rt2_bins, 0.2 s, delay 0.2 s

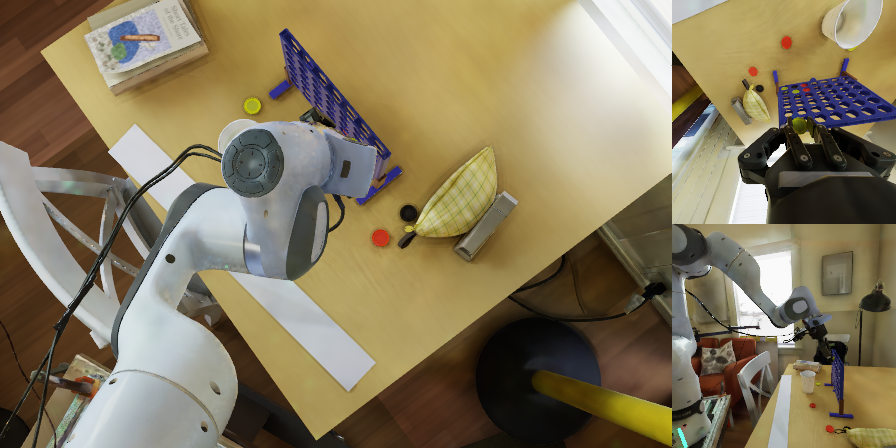R 607 26 262, 37 -15 -92, 49 87 6, 31. Camera 400 -70 1266, 10 6 -99, 49 -87 0

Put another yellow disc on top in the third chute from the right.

0 134 131 128 125 125 130 205
